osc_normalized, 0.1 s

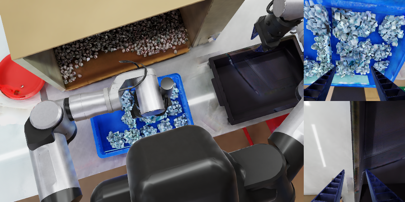R 394 -499 94, 0 1 -100, -100 1 0, 48. L 255 -36 103, -3 -2 -100, 5 -100 1, 79. Camera 134 1 1095, 16 -5 -99, -29 -96 0

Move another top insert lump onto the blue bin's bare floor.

[0.000, 0.000, 0.000, 0.000, 0.000, 0.000, 0.05, -0.004, 0.002, -0.075, 0.000, 0.000, 0.000, -0.51]
